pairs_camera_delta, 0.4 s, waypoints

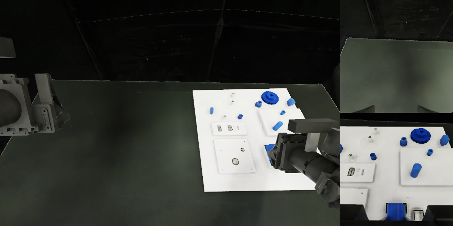R 319 127 515, 0 -24 97, 100 -2 0, 28. L -260 11 365, 1 -25 97, 100 -2 -2, 73. Camera 539, -2 -56 -83

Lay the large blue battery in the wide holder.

R: position x=-1 y=-1 z=+1 rotation rx=+0.0 ry=-0.1 rz=+0.0 grip=+15 | L: position x=+0 y=+0 z=+0
